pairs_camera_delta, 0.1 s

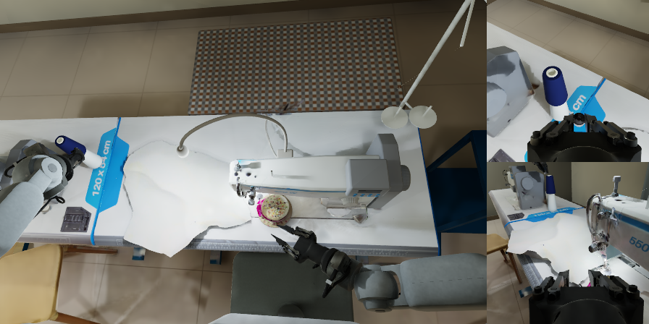R 99 207 908, -69 -27 67, 54 -81 23, 32. L -536 -27 991, -22 -23 95, 85 -52 7, 18. Camera 1074, -14 -36 -92

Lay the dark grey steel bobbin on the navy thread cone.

R: position x=+0 y=+0 z=+0 rotation rx=+0.0 ry=+0.0 rz=+0.1 grip=-1 | L: position x=-48 y=-25 z=+15 rotation rx=-0.3 ry=-2.1 rz=-5.2 grip=-12
